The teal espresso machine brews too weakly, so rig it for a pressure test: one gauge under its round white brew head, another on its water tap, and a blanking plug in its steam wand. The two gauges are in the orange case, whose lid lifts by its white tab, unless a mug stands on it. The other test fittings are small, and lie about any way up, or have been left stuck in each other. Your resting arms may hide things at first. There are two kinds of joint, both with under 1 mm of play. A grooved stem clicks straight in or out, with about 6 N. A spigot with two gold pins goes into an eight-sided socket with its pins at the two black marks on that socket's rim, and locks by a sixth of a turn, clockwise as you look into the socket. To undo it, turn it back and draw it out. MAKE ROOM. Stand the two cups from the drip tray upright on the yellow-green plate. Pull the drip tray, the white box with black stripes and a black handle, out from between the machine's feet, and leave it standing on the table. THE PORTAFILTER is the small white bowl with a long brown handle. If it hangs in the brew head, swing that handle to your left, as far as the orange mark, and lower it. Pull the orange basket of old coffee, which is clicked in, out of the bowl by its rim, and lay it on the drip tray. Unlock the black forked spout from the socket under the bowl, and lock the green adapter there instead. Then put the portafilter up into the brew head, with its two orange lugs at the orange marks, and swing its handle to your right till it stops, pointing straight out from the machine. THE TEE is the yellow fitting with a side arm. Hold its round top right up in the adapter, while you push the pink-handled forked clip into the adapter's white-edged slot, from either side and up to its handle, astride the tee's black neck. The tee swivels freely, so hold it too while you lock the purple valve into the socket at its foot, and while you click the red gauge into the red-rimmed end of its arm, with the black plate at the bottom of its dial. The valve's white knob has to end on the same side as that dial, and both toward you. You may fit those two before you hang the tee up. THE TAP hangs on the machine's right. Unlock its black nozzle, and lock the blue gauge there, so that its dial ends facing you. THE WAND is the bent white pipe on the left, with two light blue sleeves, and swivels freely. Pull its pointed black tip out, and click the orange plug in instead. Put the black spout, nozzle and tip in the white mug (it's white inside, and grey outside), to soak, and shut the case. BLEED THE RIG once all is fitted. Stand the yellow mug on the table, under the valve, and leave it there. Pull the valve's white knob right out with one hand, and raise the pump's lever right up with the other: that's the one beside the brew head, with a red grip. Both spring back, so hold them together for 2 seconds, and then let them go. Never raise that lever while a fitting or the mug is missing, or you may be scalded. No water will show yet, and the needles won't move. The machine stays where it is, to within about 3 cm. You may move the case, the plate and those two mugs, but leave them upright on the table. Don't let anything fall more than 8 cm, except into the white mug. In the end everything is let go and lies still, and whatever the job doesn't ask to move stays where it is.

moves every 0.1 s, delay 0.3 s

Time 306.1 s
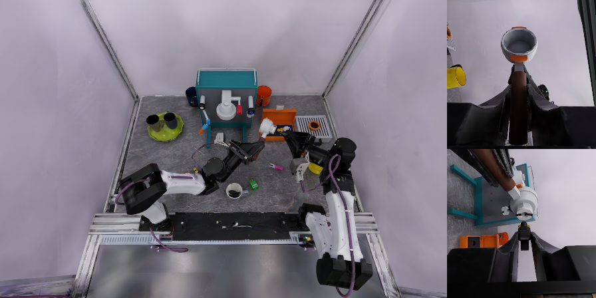C560 R551658355415506553508403523019 L530663350568474569483403481022

hold
hold
hold
R486511493486498501490 L489487507500497499490
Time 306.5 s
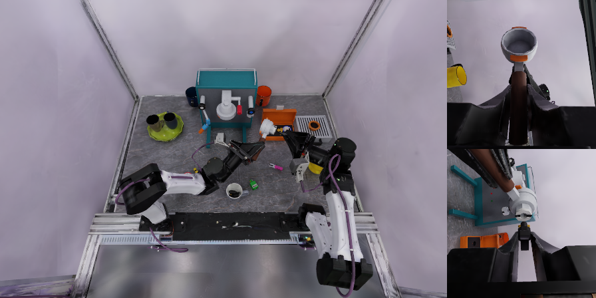C560 R551658355415506552508403524019 L530663349569475568483403481022

R472523485471495501490 L479475515500494499490
R460536478459494497490 L469463522500491499490
R460548477451497491490 L465457525500489499490
R463560478449501482490 L467459525500489500490
R466566477451503474490 L470466526498489502490
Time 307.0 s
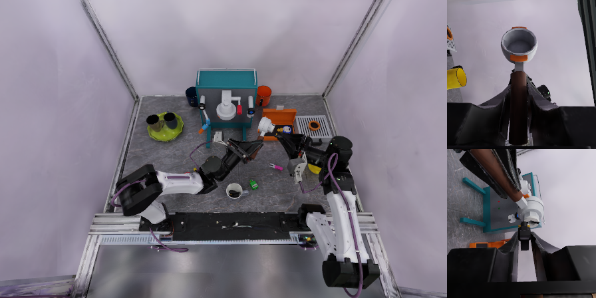C560 R544659352411511545506406535019 L527660351567475570484403480022

R469566475457505466490 L470472529497489504490
R472564474463505460490 L470473530497488504490
R475560473472503455490 L469472529497488504490
R477557473480501453490 L470471527497489503490
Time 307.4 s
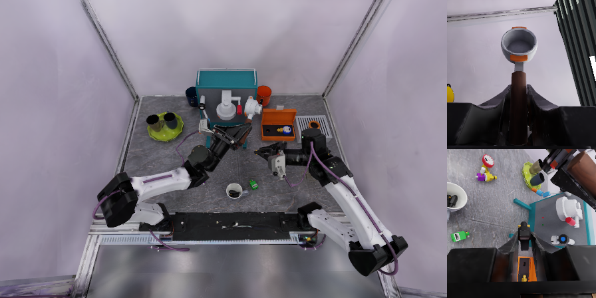C560 R527672342411540521487433573019 L515644358558469576481405476022

R477556470489498451490 L471472527497489503490
R477550467496495452490 L471472527497489503490
R484544475501495461490 L478480522497491503490
R493541484504497470490 L485488517497494503490
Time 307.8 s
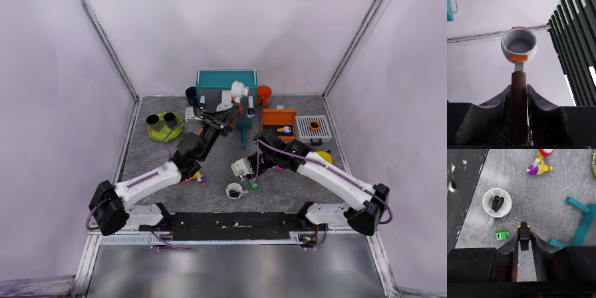C560 R511693330442581494456475586020 L503630367547469583485405474022

R506537497505501482490 L493498510497497503490
R509531503505502491490 L499504507497498503490
R508520506504502496490 L501504504497499502490
R506515505503501498490 L501501503
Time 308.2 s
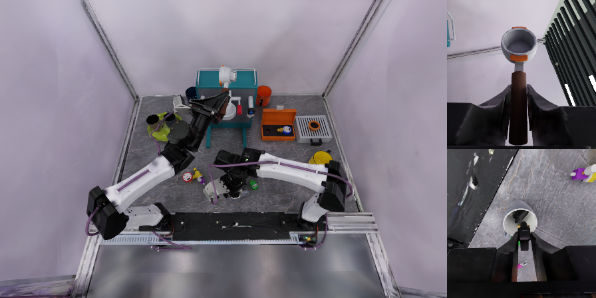C560 R503706321472595488443493582020 L497623372541470586487405473022

R502507504503500499490 L501499502
R502506504 L500497502
R503506503 L500497502
R504506502 L500499502
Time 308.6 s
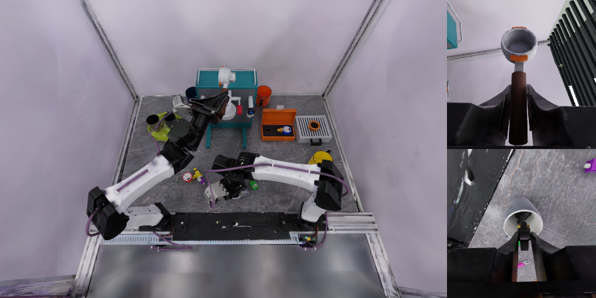C560 R505710322477597491444494583020 L497625373541473587490404475022

R504506502 L501502502
R504505501 L501503502
R501502501 L501503502
L501503502
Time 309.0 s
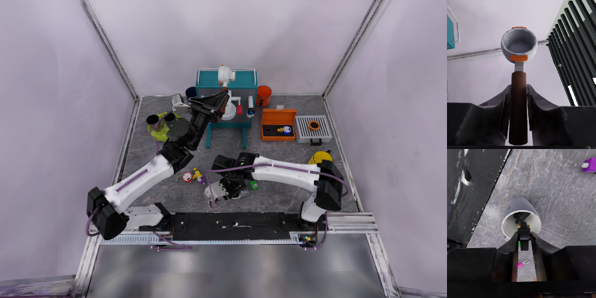C560 R505711322477597492444493583020 L497623373541473587489404475022

L501503502
L501503502
L501502502
hold
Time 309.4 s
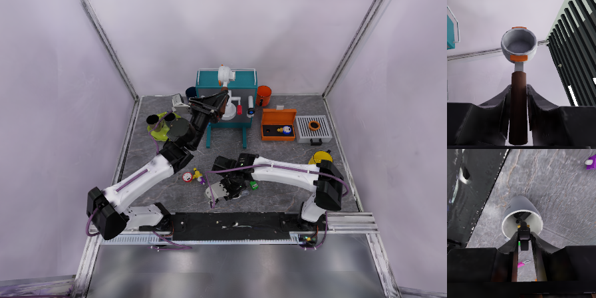C560 R505712322478597493444493583020 L497623373541473587489404475022

hold
hold
hold
R500499500500500501516
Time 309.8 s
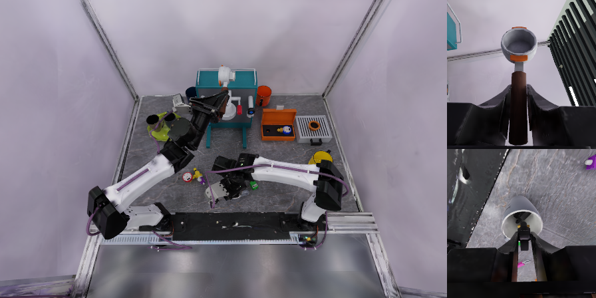C560 R505712322478597493444493583020 L497624374541474587490404476022

R500499500500500501516
R500499500500500501515
hold
hold
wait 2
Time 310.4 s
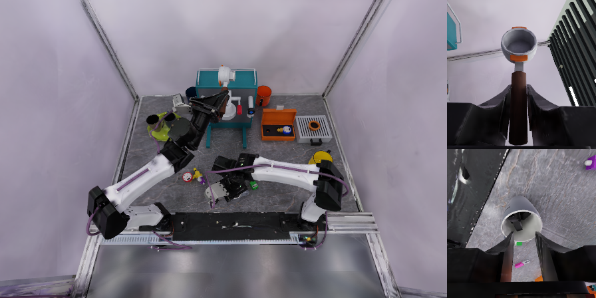C560 R505712323477597493444493582034 L497624374541473587490404476022

hold
hold
hold
hold
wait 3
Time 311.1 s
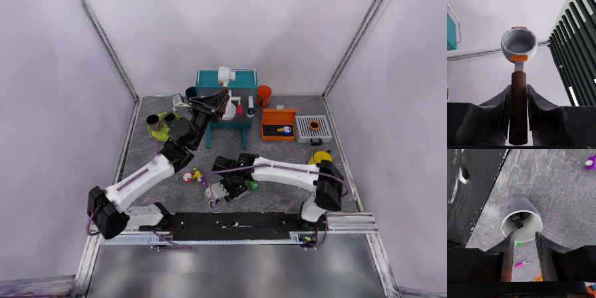C560 R505712322477597493444493582034 L497624374541473587490404476022

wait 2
R501485500499501499505
R502470500499502499505
R514465504499516499500
R524467508499529498500
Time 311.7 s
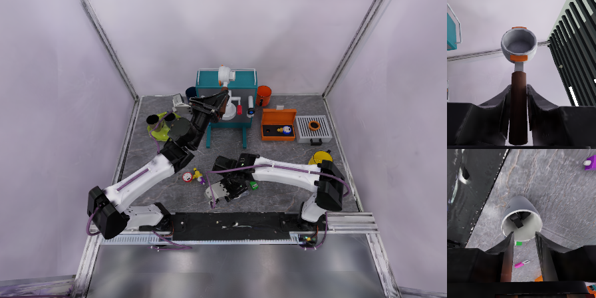C560 R505712322477597493444492582035 L497624374541473587490404476022

R537481510498541495500
R541489515498548494500
R539499517499551493500
R539506518498552493500
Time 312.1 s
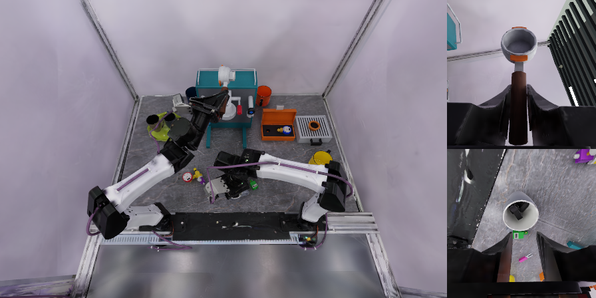C560 R507704323474597495454492588039 L497624374541473587490404476022

R537512518499553494500
R534514519499553495500
R529518517501553497500
R524521518502553500500
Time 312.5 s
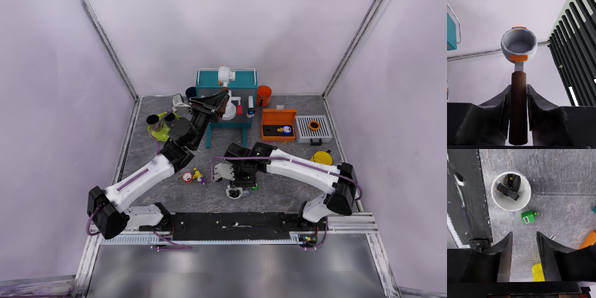C560 R518702328478597505497495600039 L497624374541473587490404476022

R519529515502553502500
R515533513503553504500
R508541508503553506500
R502547504503553507500
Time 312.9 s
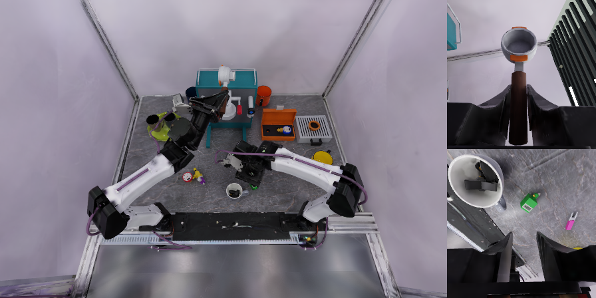C560 R528708330486598511543496590039 L497624374541473587490404476022

R497533506504540506500
R493516511505527505500
R490502515506516504500
R494500513505510502500
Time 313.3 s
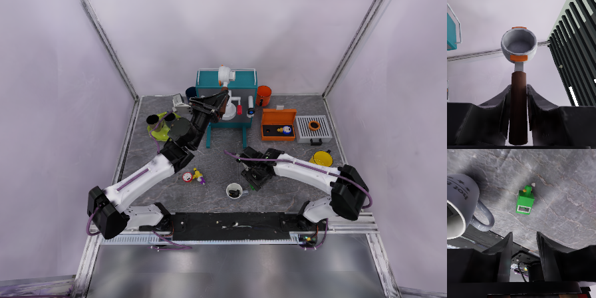C560 R533722328491599514578498562039 L497624374541473587490404476022

R498500510504507500500
R501500509503506499500
R501500508503504499500
R501500505502502499500
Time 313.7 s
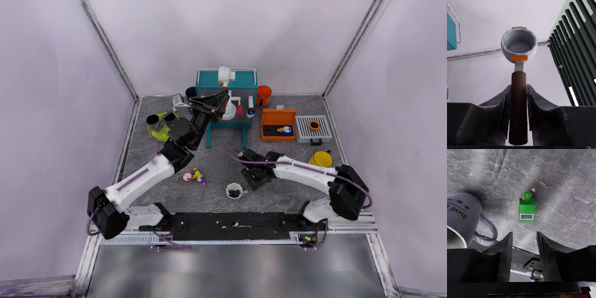C560 R531724329488598518587501549039 L497624374541473587490404476022

R500500503
hold
hold
hold
